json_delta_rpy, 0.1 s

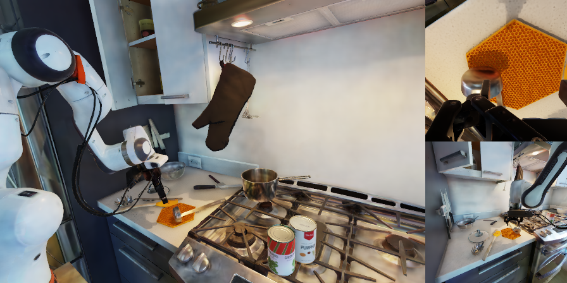R 497 156 104, 20 -12 -97, 48 87 -1, 79. Camera -4 -560 562, 75 61 -25, 61 -78 -8

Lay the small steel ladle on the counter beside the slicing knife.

{"arm": {"position": {"x": -0.4, "y": -6.7, "z": 0.9}, "rotation": {"roll": 0.1, "pitch": 0.2, "yaw": 0.6}, "grip": 1.00}}
